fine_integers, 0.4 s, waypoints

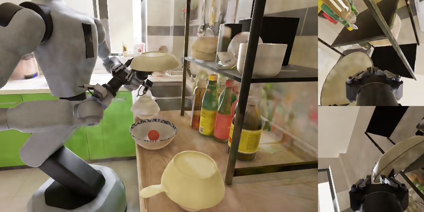R 321 11 294, 44 67 60, 87 -16 -46, 26. L 429 70 309, 69 -46 56, 9 82 56, 6. Camera 573 -773 392, -18 92 -35, 98 19 1
32146,1076,29434,-10059,-1918,-14094,2553,42882,6989,30949,6000,7710,1418,570

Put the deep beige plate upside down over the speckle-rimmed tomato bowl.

31935,1210,29642,-10021,-1952,-14107,2231,42927,7009,30879,6028,7706,1426,0
